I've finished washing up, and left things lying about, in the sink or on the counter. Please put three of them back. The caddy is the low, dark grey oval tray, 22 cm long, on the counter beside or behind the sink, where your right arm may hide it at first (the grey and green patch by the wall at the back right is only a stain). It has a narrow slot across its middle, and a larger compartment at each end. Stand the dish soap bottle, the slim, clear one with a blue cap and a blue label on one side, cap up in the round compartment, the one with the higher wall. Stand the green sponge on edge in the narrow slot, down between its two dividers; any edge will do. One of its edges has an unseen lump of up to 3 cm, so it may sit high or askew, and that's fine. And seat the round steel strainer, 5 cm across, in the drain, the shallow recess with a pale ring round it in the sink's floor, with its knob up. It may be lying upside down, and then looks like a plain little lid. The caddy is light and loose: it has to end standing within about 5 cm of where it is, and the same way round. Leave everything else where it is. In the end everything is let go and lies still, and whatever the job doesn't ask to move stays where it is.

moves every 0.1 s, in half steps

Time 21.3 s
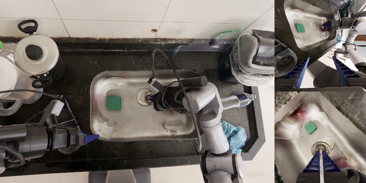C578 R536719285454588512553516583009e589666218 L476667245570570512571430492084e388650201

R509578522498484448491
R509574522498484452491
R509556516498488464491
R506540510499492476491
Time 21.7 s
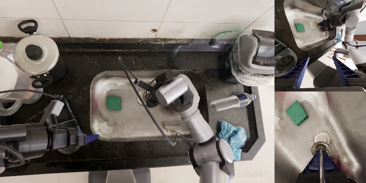C578 R537731288480598508548502588009e579663227 L476667245570571511571430492084e388650201

R506522506500496490491e489490513
R500506502e500492506
R504498504
hold
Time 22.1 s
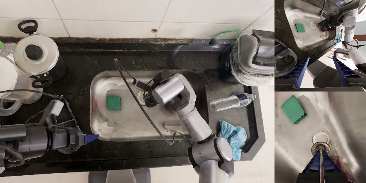C578 R538734289484598508546501589009e577662229 L476667245570570512571430492084e388650201

hold
R498520504 L500500500500500500472
R494538506 L500500500500500500472
R490562506500502498491 L500500500500500500484
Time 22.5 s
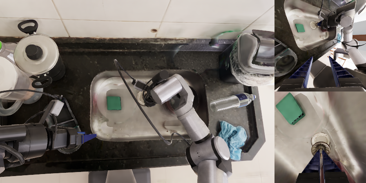C578 R537738290484598508546500589009e576663229 L476667245570570512571431492059e388650201

R488578509
R490564504
R496542502
R496526504
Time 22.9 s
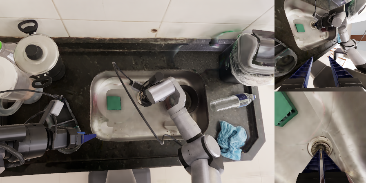C578 R535751291485598508547500588009e569665229 L476667245570570512571431492057e388650201

R496520502
R498510502
hold
hold
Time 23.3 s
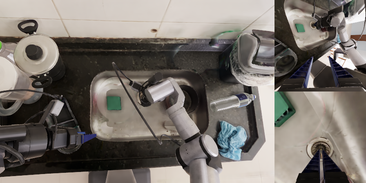C578 R535753292485599508547500588009e567665229 L476667245570570512571431492057e388650201

hold
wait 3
R500500500500500500515
R500500500500500500515
R500500500500500500512
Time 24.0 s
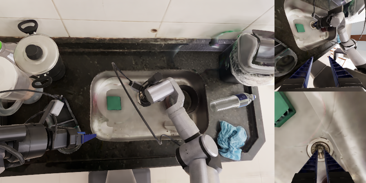C578 R535753292485599508547500588023e567665229 L476667245570570512571431492057e388650201

hold
hold
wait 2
R500480500
R502460498
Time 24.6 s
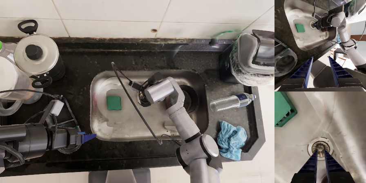C578 R535750291485599508547500588024e568665229 L476667245570570512571431492057e388650201

R482442495504490508500
R459436488507480514500
R427446479511472516500
R403460472513468517500
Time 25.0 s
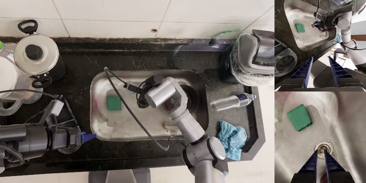C578 R527739290477597511536498593024e573665228 L476667245570570512571431492057e388650201

R394466465511464514500
R394464465512464509500
R402472468512464505500
R411482472512462501500
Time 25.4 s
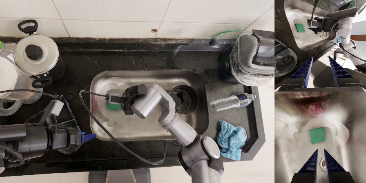C578 R503733282467594511507491599024e569667227 L476667245570570512571431492057e388650201

R445508487508474500500
R476528499504488500500
R500526502
R500510496
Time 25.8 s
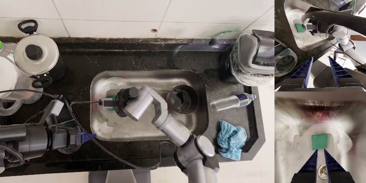C578 R498736282466593511498488599024e565667228 L476667245570570512571431492057e388650201

hold
hold
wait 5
R500500500500500500540
R500500500500500500540
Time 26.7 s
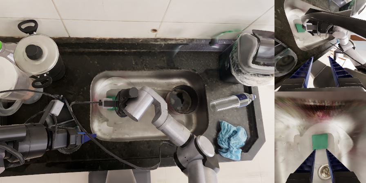C578 R498736281466593511498488599047e565668228 L476667245570570512571431492057e388650201

R500500500500500500540
R500500500500500500533
R500500500500500500521
R500500500500500500508
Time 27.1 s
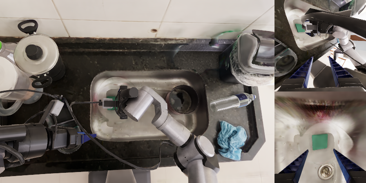C578 R498736281466593511498488599089e565668228 L476667245570570512571431492057e388650201

hold
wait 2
R498510500
R498522500
R496538498500498500500
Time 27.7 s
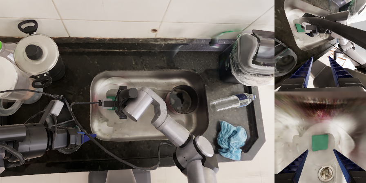C578 R497738281465593511498487599089e565668227 L476667245570570512571431492057e388650201

R496548500
R496548498498498498500
R498542500
R498530502
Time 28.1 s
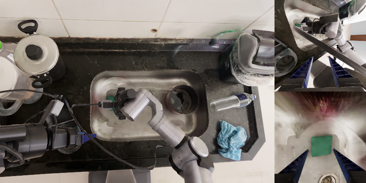C578 R496748281466593510496488599089e561670226 L476667245570570512571431492057e388650201

R498520502500498500500
R498510500e502492508
Re506492508
R506498506
